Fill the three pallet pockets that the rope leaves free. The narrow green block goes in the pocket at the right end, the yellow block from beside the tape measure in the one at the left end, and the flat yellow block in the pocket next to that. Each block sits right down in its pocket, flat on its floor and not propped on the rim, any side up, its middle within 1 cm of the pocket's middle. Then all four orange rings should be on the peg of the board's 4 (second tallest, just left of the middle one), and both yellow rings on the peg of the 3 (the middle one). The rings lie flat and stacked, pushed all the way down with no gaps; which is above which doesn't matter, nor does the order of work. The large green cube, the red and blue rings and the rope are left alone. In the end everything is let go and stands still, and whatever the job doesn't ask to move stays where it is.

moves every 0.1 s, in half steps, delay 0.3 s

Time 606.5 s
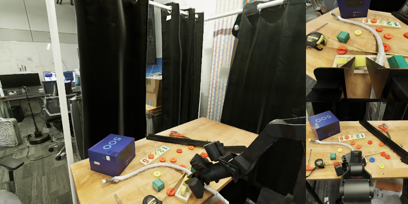C515 R532631384435563543556500583024

R502504500500500500511
R500502498500500500507
hold
R500500500500500500505
hold
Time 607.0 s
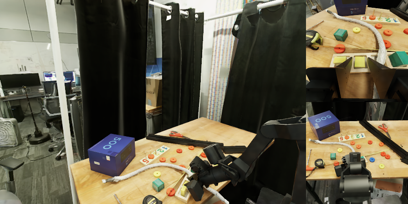C515 R532633384437563544558500582030

hold
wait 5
R500472500
R504444502
R539452526498514498500
R572472549496528498500
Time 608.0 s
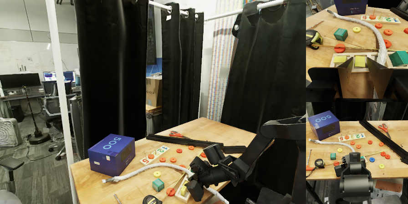C515 R532631384437563544557500582034

R597490564494536496505
R603496568494538496505
R607500571494540496506
R607502571494540496500
R607504569494538496505
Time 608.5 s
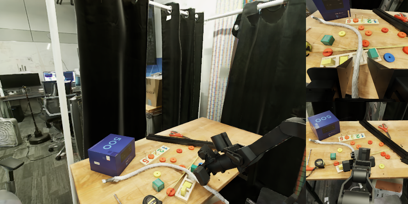C515 R549624396450567555575501567039

R605504566494538496500
R586502554494532496500
R566502543496524496500
R535502521498512498500
R512500508
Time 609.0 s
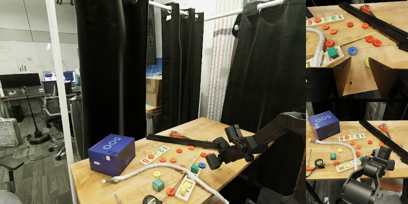C515 R575625413472571565592500539044

hold
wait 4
R498524500
R498550500
R498554498500500502505
R500542500500500502505
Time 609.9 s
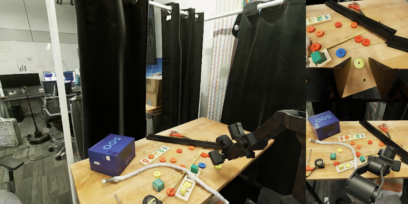C515 R579627415477572565594499534044

R500528500
R500518500
R500508500
R500504498
hold
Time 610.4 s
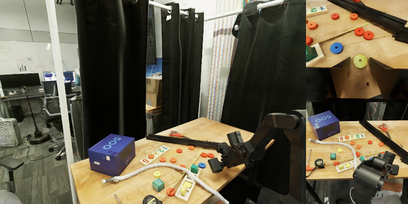C515 R579636415476572565594500534049

hold
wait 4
R500500500500500500478
R500500500500500500478
R500500500500500500490
R500500500500500500494
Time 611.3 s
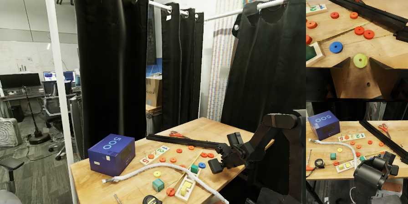C515 R579637415476572565594500534036

R498500500500500500494
R500500500500500500494
R500470500500500500504
R500440500
R470432511500494500500
R441438520500488500500
R403458532500482500500
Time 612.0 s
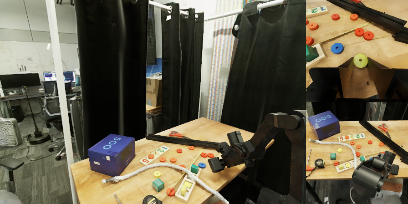C515 R579631415476572565594500534033

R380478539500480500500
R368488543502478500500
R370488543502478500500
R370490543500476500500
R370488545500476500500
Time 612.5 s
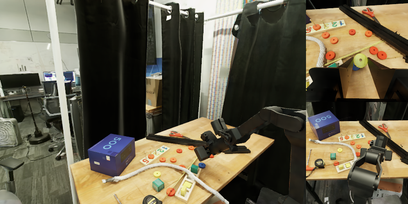C515 R555622423467572561588500548033

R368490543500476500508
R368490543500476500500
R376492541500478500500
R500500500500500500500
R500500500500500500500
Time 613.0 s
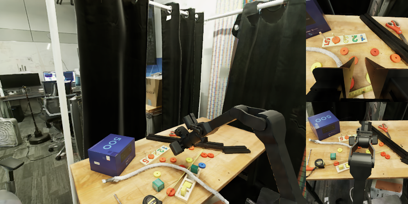C515 R522620434455572553576500565025

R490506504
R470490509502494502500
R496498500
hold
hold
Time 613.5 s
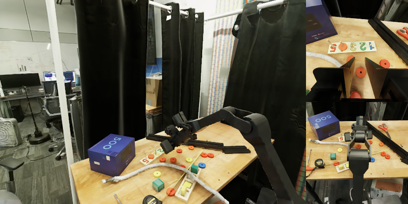C515 R515620436452572550573501568025

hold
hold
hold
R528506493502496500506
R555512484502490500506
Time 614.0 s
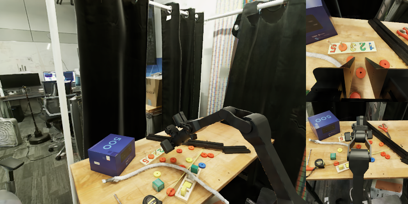C515 R516620436453572550573501568025

R589522474500484498512
R607524466500482498509
R597522470502484500511
R579516477502486500500
R539508488500492500500
R512502497
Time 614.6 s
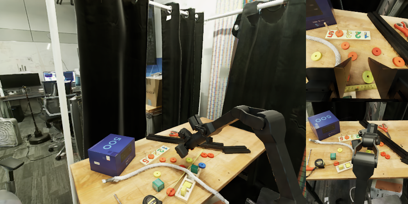C515 R537625430447572545565500576042

hold
hold
hold
hold
R512510504500512500500
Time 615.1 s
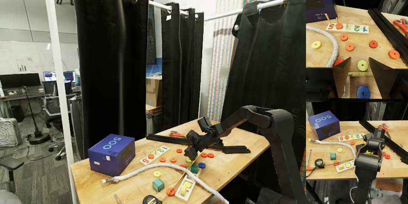C515 R541625429445572543562500579045

R522520509500524500500
R520532507500520500500
R510536504500508500500
R502540500
R502538500
R500528500
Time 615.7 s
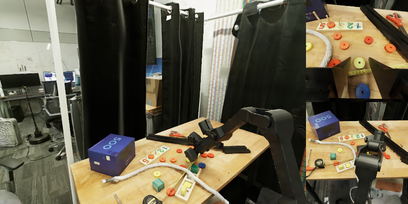C515 R544630430451572549571500571045

R500520498
R500508498
hold
hold
hold
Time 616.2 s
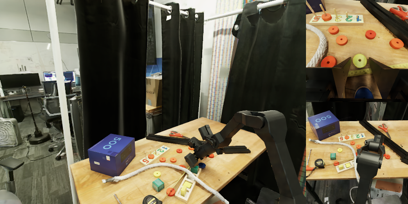C515 R545636430451572549571500571045

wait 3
R500500500498500500481
R500502500498500500481
R500500500500500500492
R500498500500500500494
R500500500500500500494
R500500502500500500494
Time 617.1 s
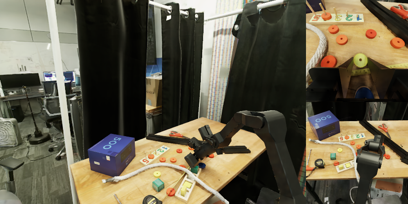C515 R545637430451572549571500571033

R500472500500500500504
R500444500
R478430505
R455430512
R417452521502498500500
R393472528
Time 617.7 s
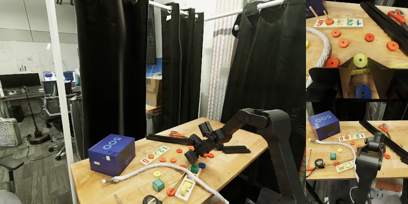C515 R544628430451572549570500571033

R379484527500498502500
R379484527
R395486530500498502500
R405490528
R429504529500502500500
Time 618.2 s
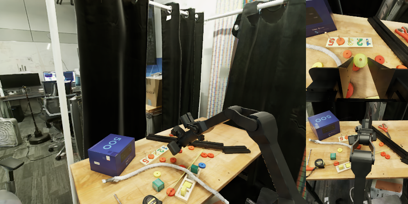C515 R517620436449571548569500573033

R447512532502504500500
R465516525
R479518515
R490514506
R496512500500498498500
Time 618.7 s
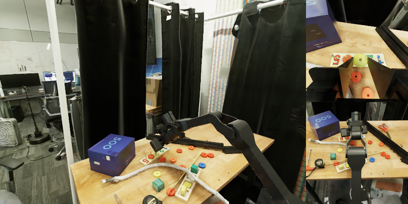C515 R500622443449571549569500572033

R498508498
R500510498
R498506498
hold
hold
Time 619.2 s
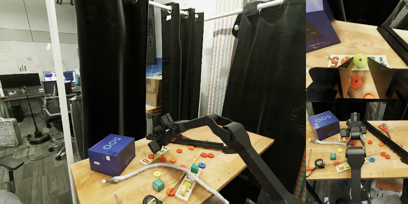C515 R499624444449571549569499572033

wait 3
R500504500
R500508500498498500500
R500510500
R500508500
R500508500
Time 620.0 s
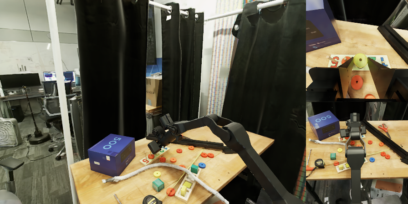C515 R498625444449571549569499573033

R500510500
R500508498
R500508498
R498504500
hold
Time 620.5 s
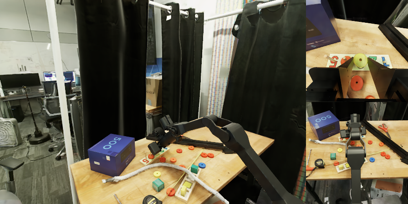C515 R499627444449572548568500573033

hold
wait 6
R500508500
R500512500
R500516500
R500516500
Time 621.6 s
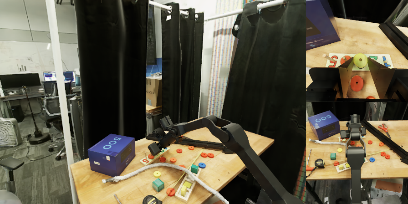C515 R498628444449572548568500573033

R500508500500498500514
R500504500500498500512
R500498500500500500508
hold
hold
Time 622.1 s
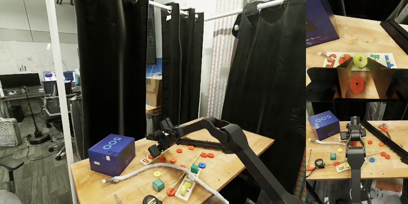C515 R498631443449572547568500574048

hold
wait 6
R517482483
R533464467
R563462479500514502500
R582468495500528502500
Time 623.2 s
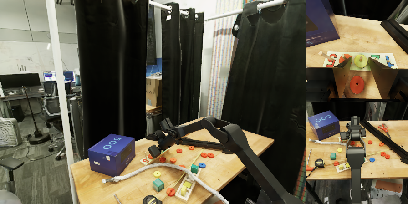C515 R499630442449572547568500574044

R605488526498550500500
R620500551498566500500
R628508561500572502500
R630510561500574502500
R626508559498572502500
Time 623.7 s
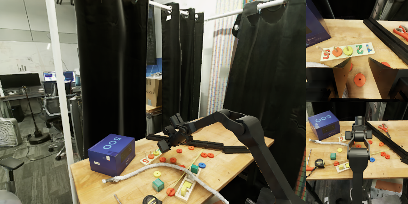C515 R521623444466572560587500550044

R624508557498572502500
R604506546498560502500
R583506537500546500500
R541502520500524500500
R512502506500508500500
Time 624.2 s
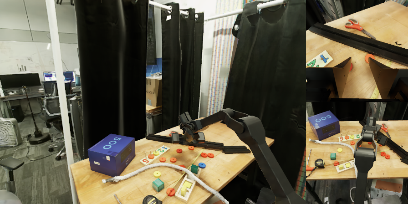C515 R552625459507572569599500489044

hold
hold
hold
hold
hold
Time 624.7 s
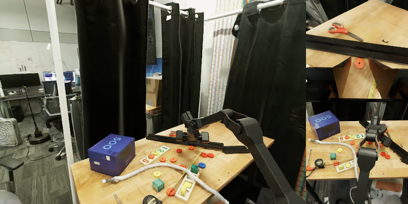C515 R556625461514572568598500480044

hold
R502526502498498500500
R498550502498494500500
R500558500498494500500
R498548498
R500528500
R500518500
R500508500
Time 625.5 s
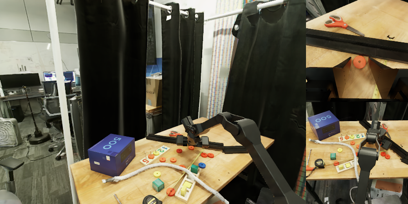C515 R556634461512572568599500483044

hold
hold
hold
hold
hold
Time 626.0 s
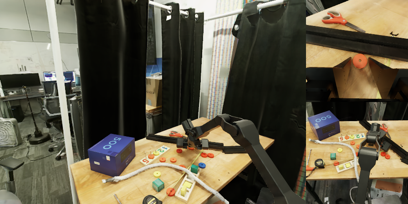C515 R556637462512572568599500483044

R500500500500498500482
R498502498500498500482
R500498500500500500492
R500502498500500500494
R500498500500500500494
R502500500500500500494
R500468498500500500504
R498442492
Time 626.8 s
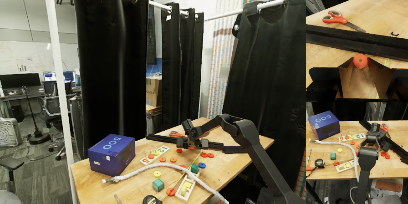C515 R556637461511572568599500484033

R473428479502488500500
R447432470502476500500
R412458454500458498500
R388480445500446498500
R374488443500440498500
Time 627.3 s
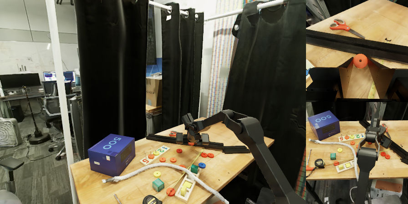C515 R551625458506572569600500491033

R374490443500440500500
R376486443502440500500
R376490441502440498500
R380488443502442498500
R382486447500442500500
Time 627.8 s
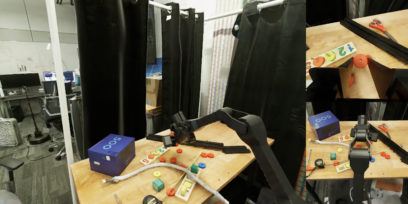C515 R522621444473572564592500539033

R407494472500462500500
R426500497500480500500
R451506512
R469510517500500500500
R486512511
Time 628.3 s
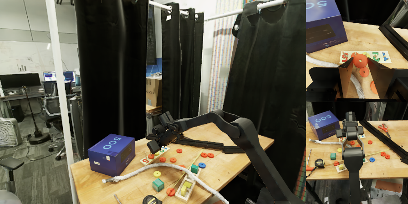C515 R496619435450572549570500572033

R494512502500498500500
R498512498
R498508498500496500500
R498504498
hold
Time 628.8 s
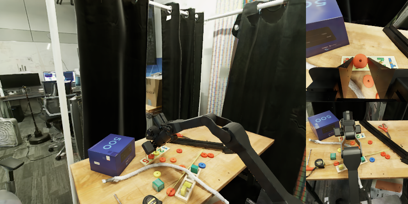C515 R492621437450572548569500572033

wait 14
R500504500
R498506498
R498508500502498498500
R500512498
R500508500
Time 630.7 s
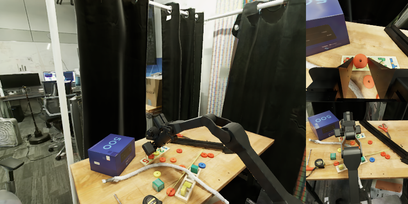C515 R492622437450572547568500573033

R500508502
R498508500
R500508500
R500506500
hold
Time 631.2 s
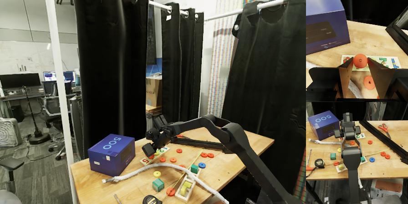C515 R491624436449572547567499574033

hold
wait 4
R502512500
R500520500
R500528500
R500530502
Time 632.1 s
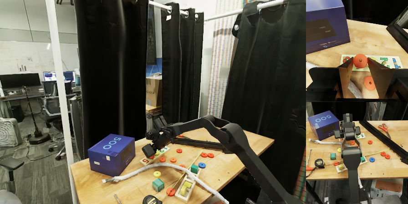C515 R491626436449572547567499574033

R500516502500500502514
R498506498498500500512
R500502500498500500508
R500500500
hold
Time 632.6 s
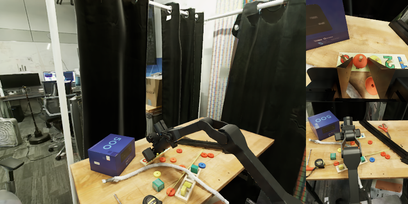C515 R491631437449572547567499574048

hold
hold
hold
hold
hold
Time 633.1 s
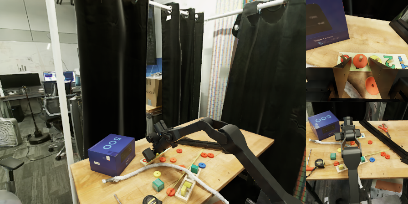C515 R491631436449572547567499574044

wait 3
R517482485
R533466469
R536464441500494500500
R533470423502488500500
R518494397500476500500
R505508380500468500500
R498514394500472500500
R499512416500478500500
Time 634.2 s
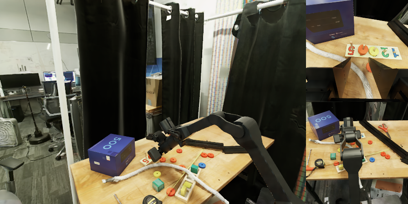C515 R499623421446572543562500579044

R500504458502488500500
R501500486
hold
hold
hold
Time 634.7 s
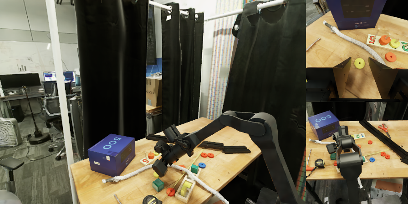C515 R498625404439572533547500588044

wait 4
R500526500
R500548500
R500554498498500500505
R500546498498500500505
R500530500
R500520500
